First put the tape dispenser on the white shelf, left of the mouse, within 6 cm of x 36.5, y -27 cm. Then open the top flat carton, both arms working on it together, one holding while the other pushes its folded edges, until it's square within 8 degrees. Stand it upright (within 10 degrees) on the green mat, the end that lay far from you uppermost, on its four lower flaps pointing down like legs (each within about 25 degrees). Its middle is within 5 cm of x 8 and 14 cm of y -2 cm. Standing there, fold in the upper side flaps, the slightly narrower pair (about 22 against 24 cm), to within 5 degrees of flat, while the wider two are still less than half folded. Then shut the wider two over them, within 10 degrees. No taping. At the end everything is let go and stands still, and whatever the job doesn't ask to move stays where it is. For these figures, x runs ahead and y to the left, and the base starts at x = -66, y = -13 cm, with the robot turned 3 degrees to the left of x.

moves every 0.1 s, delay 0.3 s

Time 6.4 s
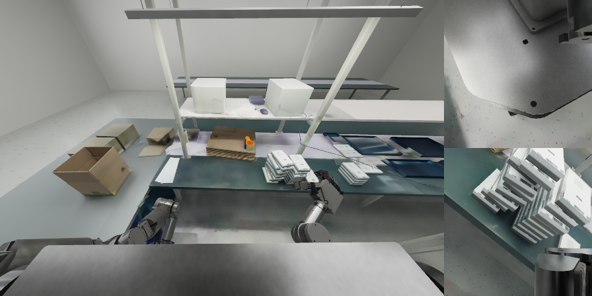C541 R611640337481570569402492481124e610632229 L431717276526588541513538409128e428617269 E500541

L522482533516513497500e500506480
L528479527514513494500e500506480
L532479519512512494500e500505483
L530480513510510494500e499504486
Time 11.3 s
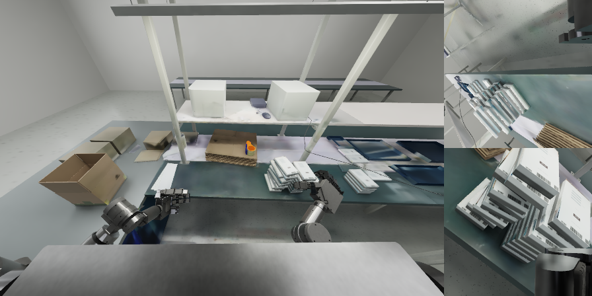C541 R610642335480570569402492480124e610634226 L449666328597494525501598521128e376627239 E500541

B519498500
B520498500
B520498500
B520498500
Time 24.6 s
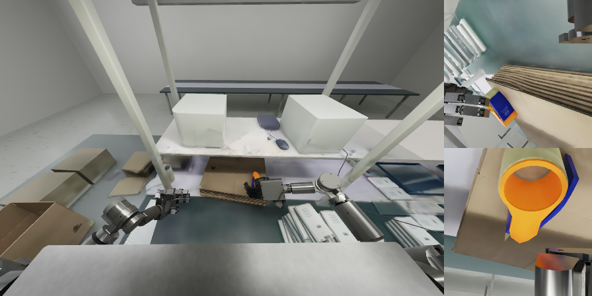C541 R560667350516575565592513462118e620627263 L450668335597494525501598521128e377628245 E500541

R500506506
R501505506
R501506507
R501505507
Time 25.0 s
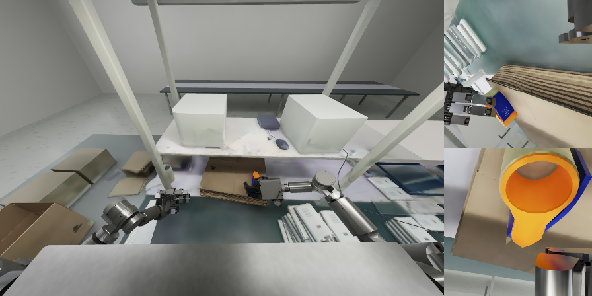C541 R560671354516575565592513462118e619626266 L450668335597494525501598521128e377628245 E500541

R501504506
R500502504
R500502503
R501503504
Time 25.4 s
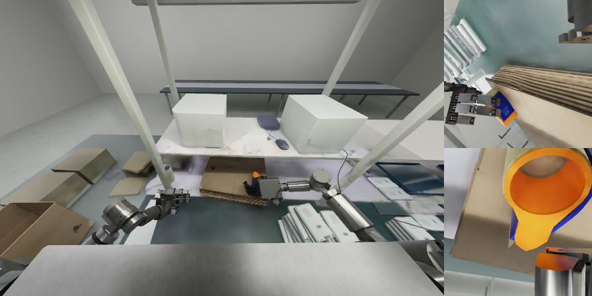C541 R561674357516575565592513462118e618625269 L450668335597494525501598521128e377628245 E500541

R501503505
R501503504
R501503504
R501502504
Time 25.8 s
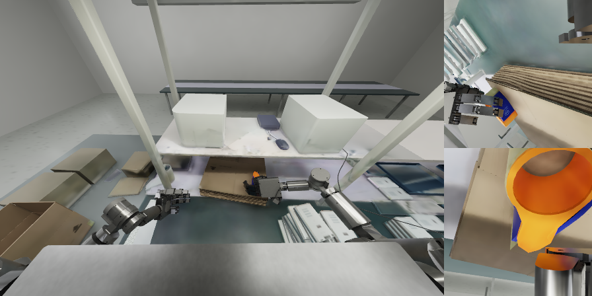C541 R561675358516575565592513462118e617624271 L450668335597494525501598521128e377628245 E500541

R500501503
R500501502
R501501502
R501501502
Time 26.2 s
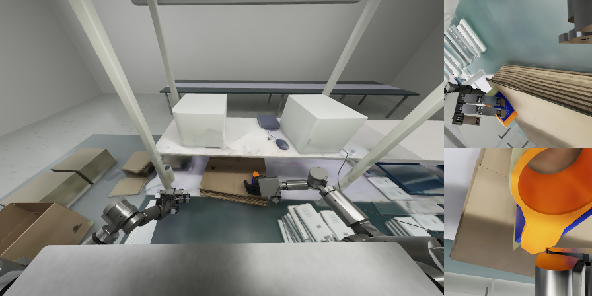C541 R561676360516575565592513462118e617623273 L450668335597494525501598521128e377628245 E500541

R500501502
R500501502
R500501502
R501501502
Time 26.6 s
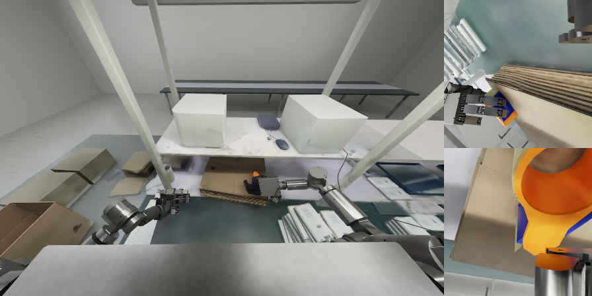C541 R562677361516575565592513462118e617623274 L450668335597494525501598521128e377628245 E500541

R501501502
R500501502
R500501502
hold
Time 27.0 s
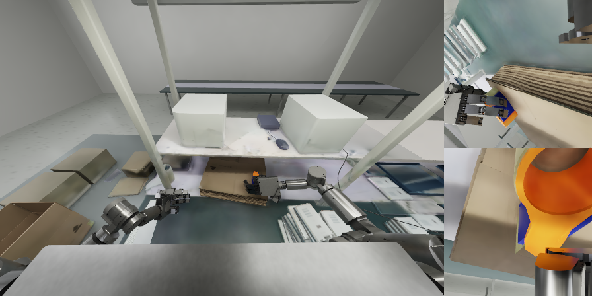C541 R562678362516575565592513462118e617622275 L450668335597494525501598521128e377628245 E500541

R500500502
R500501502
R500501501
R500500501500500500460
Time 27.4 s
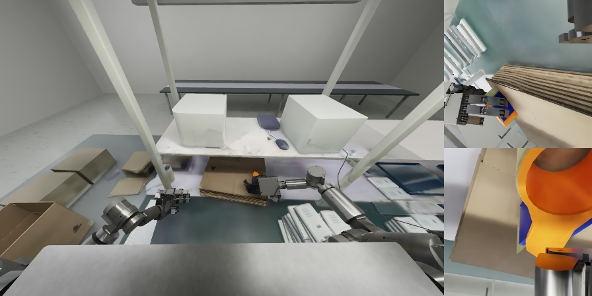C541 R562678362516575565592513462118e616622276 L450668335597494525501598521128e377628245 E500541

R500499501500500500460
R500500500500500500471
R500500500500500500465
R500499500500500500477
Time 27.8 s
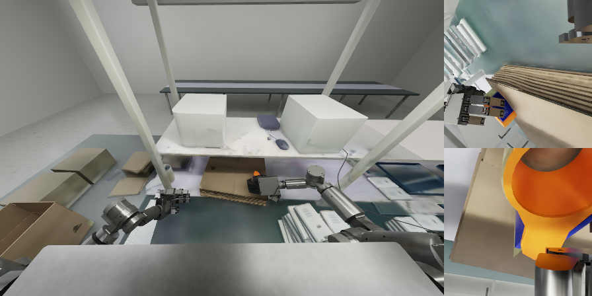C541 R562678363516575565591513462078e616621277 L450668335597494525501598521128e377628245 E500541

R500500500500500500478
R500500500500500500478
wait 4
R500494498
R500488496
R501489496
R501489497
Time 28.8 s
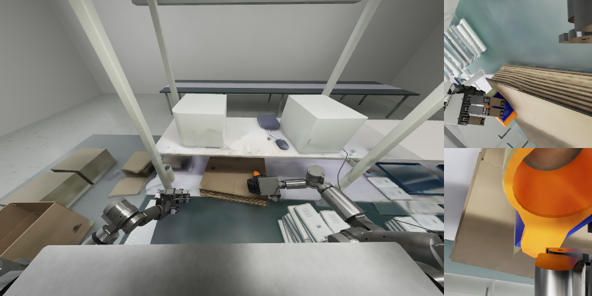C541 R562678363516575565591514462076e616621277 L450668335597494525501598521128e377628245 E500541

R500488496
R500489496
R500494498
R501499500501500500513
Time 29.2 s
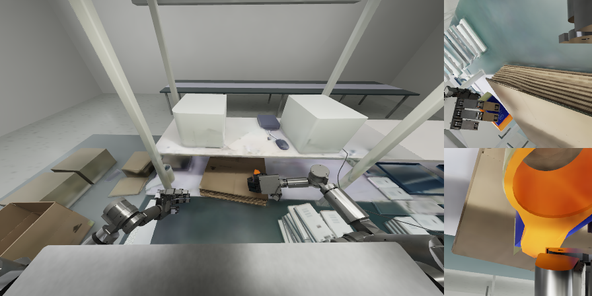C541 R561672361515575564591514462063e617623274 L450668335597494525501598521128e377628245 E500541

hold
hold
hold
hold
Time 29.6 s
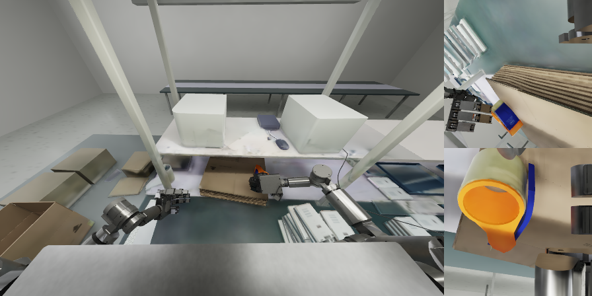C541 R562670361515574565591514462040e618623273 L450668335597494525501598521128e377628245 E500541

hold
R503499498502500500521
R506498496504500500521
R506498496503500500508
R506499496502500500522
R505499496503500500522
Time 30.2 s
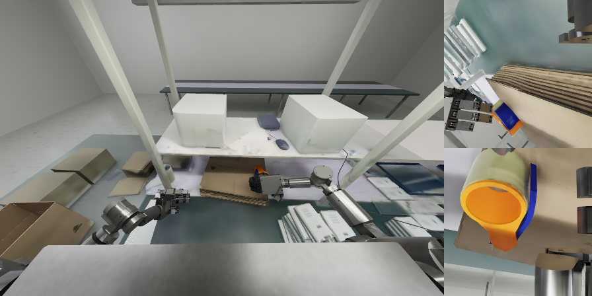C541 R563670360515573567591515462056e619624272 L450668335597494525501598521128e377628245 E500541

R505498497503500501509
R504499497
R504499497502500500521
R504499498502500500521
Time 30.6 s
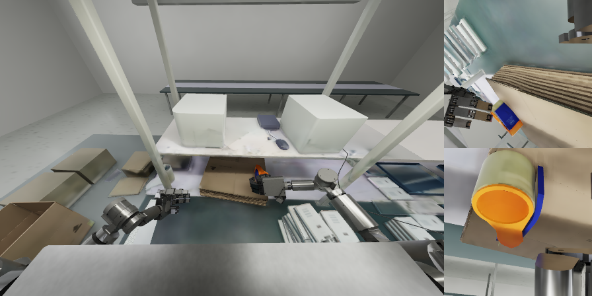C541 R565670359515570570591517463079e620625268 L450668335597494525501598521128e377628245 E500541

R503499498502500500509
R503498498
R503499498
R503499499501501500500
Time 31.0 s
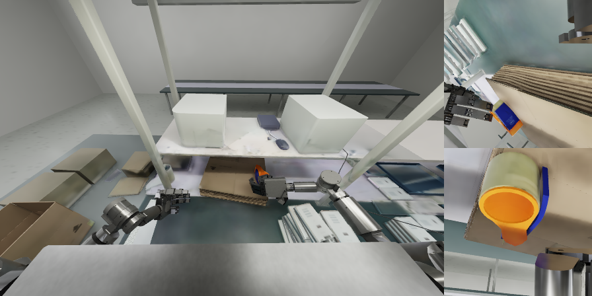C541 R567669358515568572591519464099e621626266 L450668335597494525501598521128e377628245 E500541

R502499499
R502500499501500500521
R502499499502500500521
R502499499501500500509
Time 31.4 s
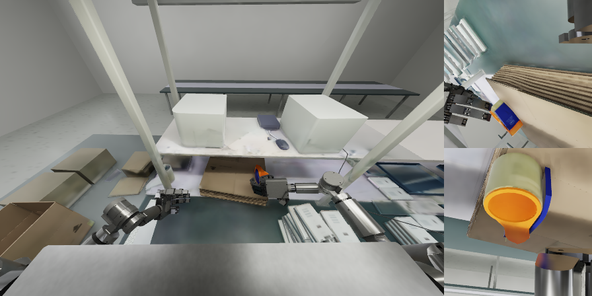C541 R568669357515567573591519464100e621626264 L450668335597494525501598521128e377628245 E500541

R502500498
R502499498501500500500
R501499499
R502500499501500500500
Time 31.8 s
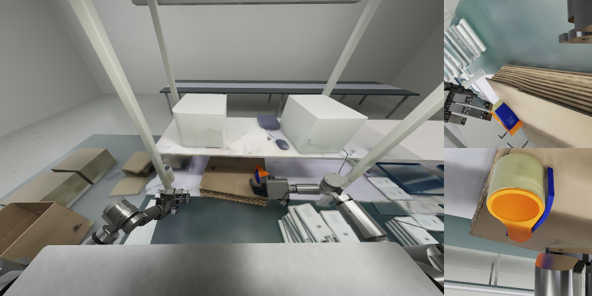C541 R569669357515565574591520464119e622627263 L450668335597494525501598521128e377628245 E500541

R502499499
R502499499501500500500
R502499499
hold
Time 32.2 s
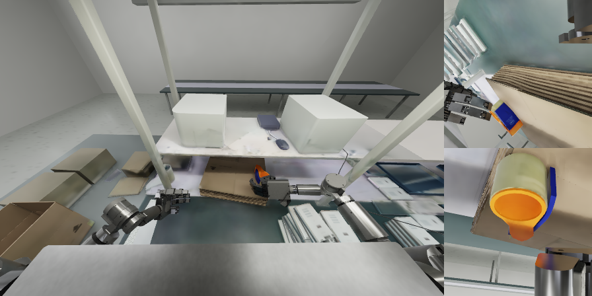C541 R570668356515564575591520464120e622627262 L450668335597494525501598521128e377628245 E500541

hold
hold
hold
hold
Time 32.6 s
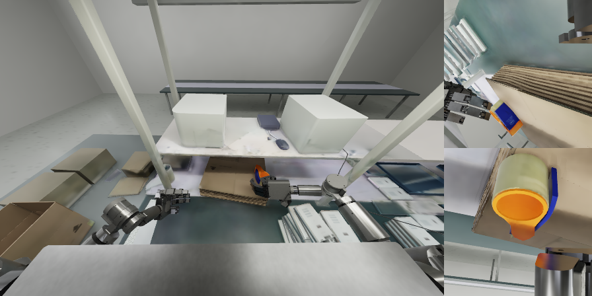C541 R570668356515563576591521464120e622627262 L450668335597494525501598521128e377628245 E500541

B506499500
B511499500
B516499500
B519499500
B520499500
B520499500
B520499500
B520499500
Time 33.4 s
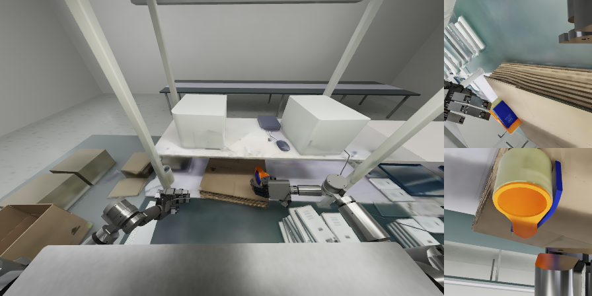C541 R572667355516563576591521463120e623626260 L451666335597494524501598521128e377627247 E500541

B515499500
B510499500
B505499500
hold
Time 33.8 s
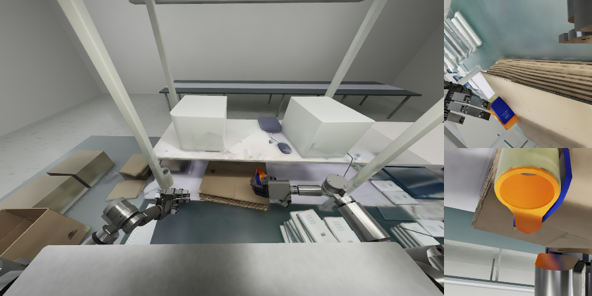C540 R569663357516563576591521463120e620622262 L448663337597494524501598521128e374623248 E500541

hold
hold
R500504504501500500496
R501508508
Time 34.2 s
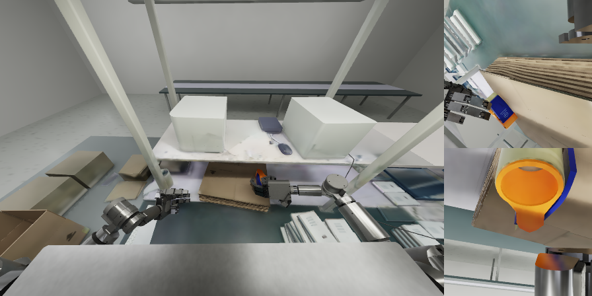C541 R572670358516563576591521463120e623629263 L451669338597494524501598521128e378630249 E500541

R501509509
R501508510
R501507510
R501506509
R501503506
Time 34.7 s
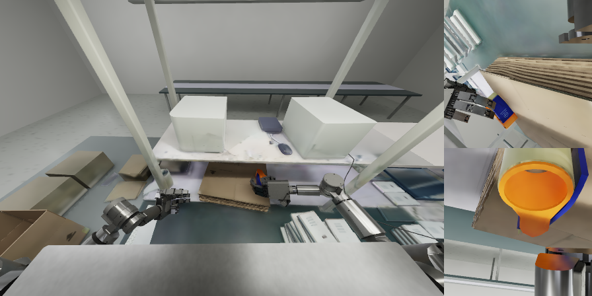C541 R573674361516563576591520464118e623628266 L451669338597494524501598521128e378630249 E500541

R501503505
R501504507
R501503507
R501503506
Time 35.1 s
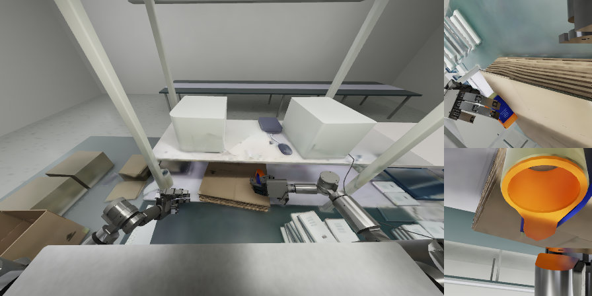C541 R574676364516563576591520464118e622626271 L451669338597494524501598521128e378630249 E500541

R501501503
R501501503
R501502505
R501502505
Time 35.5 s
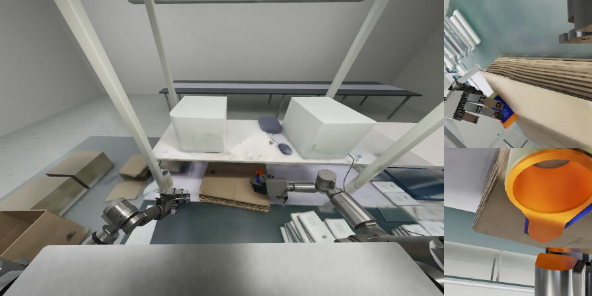C541 R574678367517563576591520463118e621624274 L451669338597494524501598521128e378630249 E500541

R501501504
R501501503
R501501503
R501501503
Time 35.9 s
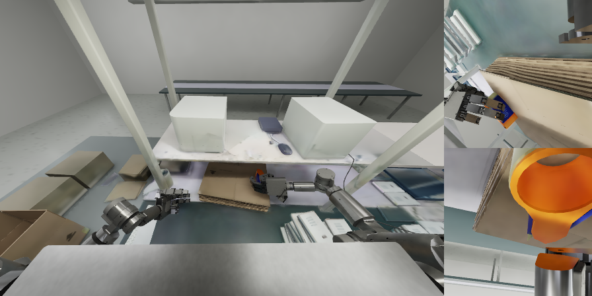C541 R575678369517563576591520463119e621623276 L451669338597494524501598521128e378630249 E500541

R500501502
R500501502
R501501502
R500500502
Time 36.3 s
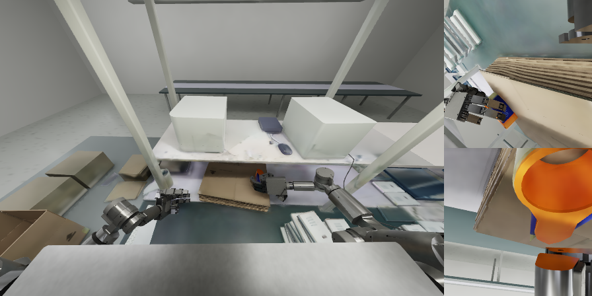C541 R575679370517563576591520463119e621622278 L451669338597494524501598521128e378630249 E500541

R500500502
R501501503
R501501502
R500501502
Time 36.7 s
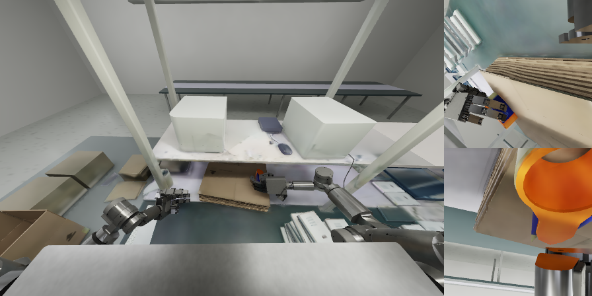C541 R575679371517563576591520463119e621621279 L451669338597494524501598521128e378630249 E500541

R500501502
R501500502
R501500502
R500501502
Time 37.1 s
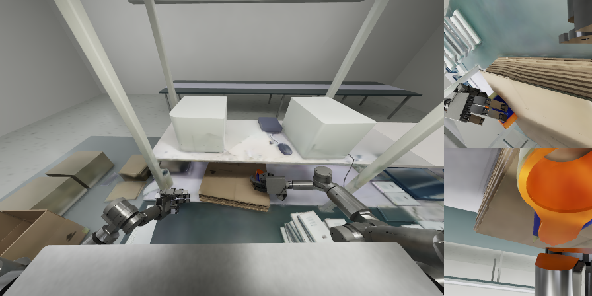C541 R575680372517563576591520463119e621620281 L451669338597494524501598521128e378630249 E500541

hold
R500500501500500500460
R500500500501500500460
R500500500500500500470
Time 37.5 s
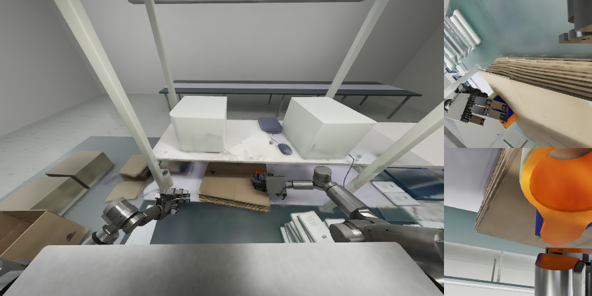C541 R576680373517563576591520463119e620619282 L451669338597494524501598521128e378630249 E500541

R500499500500500500468
R500500500500500500474
R500500500500500500474
R500500500500500500474
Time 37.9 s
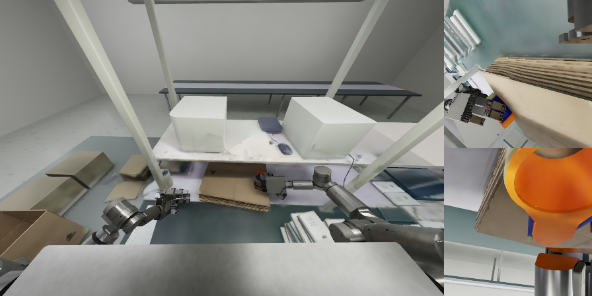C541 R576680373517562576591520463080e620619283 L451669338597494524501598521128e378630249 E500541

hold
hold
hold
hold
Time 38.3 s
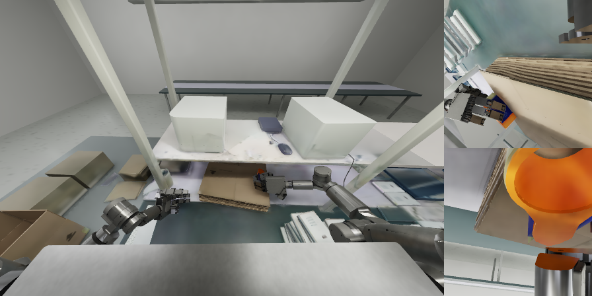C541 R576681373517563576591520463080e620619282 L451669338597494524501598521128e378630249 E500541

R500496497
R500493495
R500493493
R499494491
R499496492
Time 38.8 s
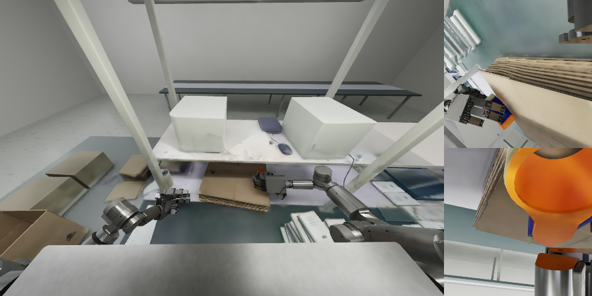C541 R575679373516562577591521463080e620620281 L451669338597494524501598521128e378630249 E500541

R499497494
R499498495
R499498496
R499498497
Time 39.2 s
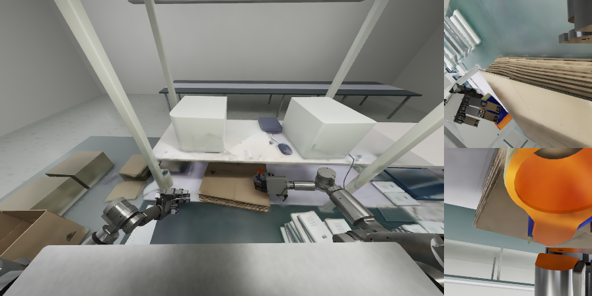C541 R574676369516562576591522463080e621623276 L451669338597494524501598521128e378630249 E500541

R499498497
R499499497
R500499498
R500498498
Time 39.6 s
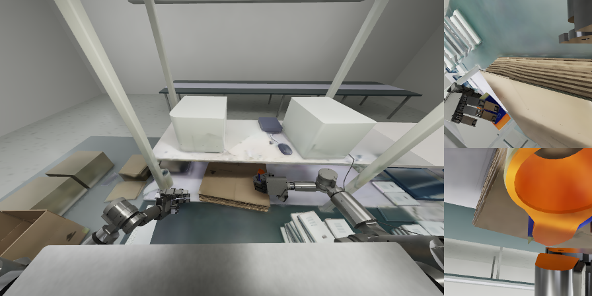C541 R574675368516562577591522464080e622624274 L451669338597494524501598521128e378630249 E500541

R499499498
R499499498
R500499498
R500499498
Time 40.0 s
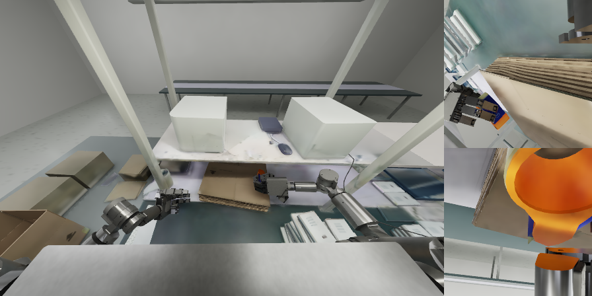C541 R574675367516562577591522464080e622625272 L451669338597494524501598521128e378630249 E500541

R499499498
R499499498
R500499498
R500499498
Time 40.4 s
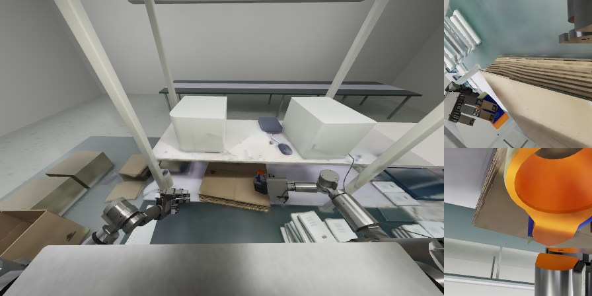C541 R573674366516562577591522464080e622626271 L451669338597494524501598521128e378630249 E500541

R500499498
R499499498
R500499499
R500499499
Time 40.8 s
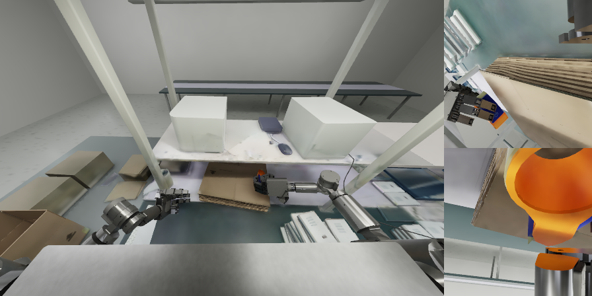C541 R573674365516562577591522464080e622626270 L451669338597494524501598521128e378630249 E500541

hold
hold
hold
hold
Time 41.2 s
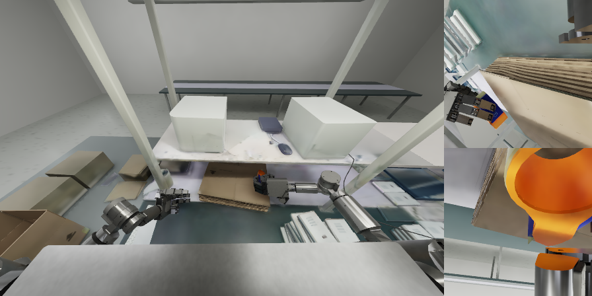C541 R573674364516562577591522464080e622626270 L451669338597494524501598521128e378630249 E500541

B496499500
B491499500
B486499500
B482499500
B481499500
B480499500
B480499500
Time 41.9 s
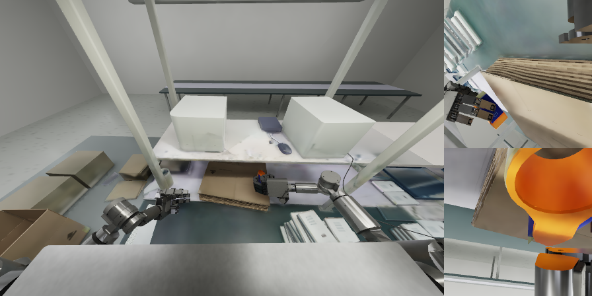C540 R570667362516562577591522464080e619619268 L448663336597494524501598521128e374623247 E500541

B480499500
B485499500
B490499500
B495499500
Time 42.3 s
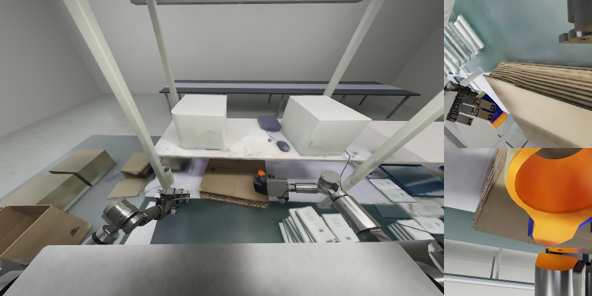C541 R573671360516562577591522463080e621623265 L451666334597494524501598521128e377627246 E500541

hold
hold
hold
R497499500e499500501
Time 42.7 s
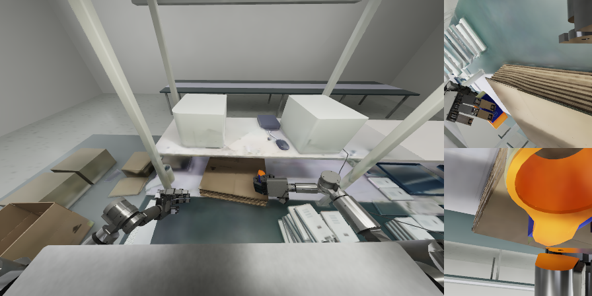C541 R571672362515563577591521464080e621625268 L450668335597494525501598521128e377628245 E500541

R488497499499498500490e497499503
R475493496498495499490e494499506
R464488494497493497490e492499508
R456483492497492496490e490499510
R450479490498492496490e487498511
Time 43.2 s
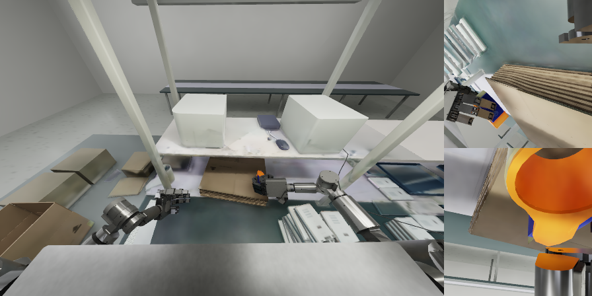C541 R568672361514564576592520466080e620625269 L450668335597494525501598521128e377628245 E500541

R446474488499492496490e485498512
R443468485500491497490e484497514
R443463481501492497490e482496514
R444459478501493498490e481496513
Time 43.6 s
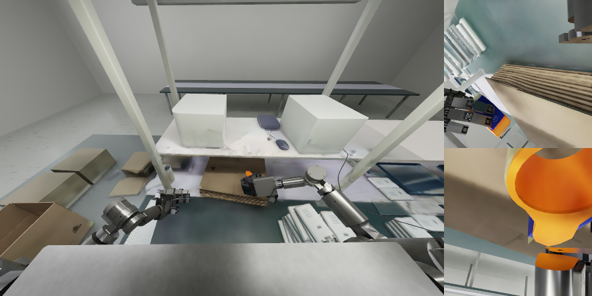C541 R548664356509567574596513476080e615624273 L450668335597494525501598521128e377628245 E500541

R446455475502494500490e481495513
R450454473502495501490e482494512
R455456471502495501490e482494512
R461459471502496502490e484494510
